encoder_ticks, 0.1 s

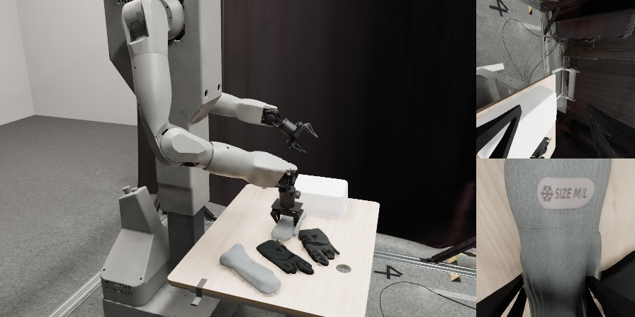R joints -18 -22 55 73 35 -40 57, 454 -55 17, 1 9 -100, 100 -8 0, 63. L joints -30 17 10 -108 109 3 -23, 441 384 203, 84 3 -54, 54 0 84, 89. Torso joints -208. Base. Camera 782 -1475 813, -33 88 -34, 94 35 0
1840,1797,2672,2881,2443,1598,2697,63,1711,2247,2164,819,3292,2080,1790,89,-208,0,0,2048

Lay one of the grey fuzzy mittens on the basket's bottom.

1841,1786,2681,2918,2445,1575,2724,39,1711,2247,2164,819,3292,2080,1790,90,-208,0,0,2048
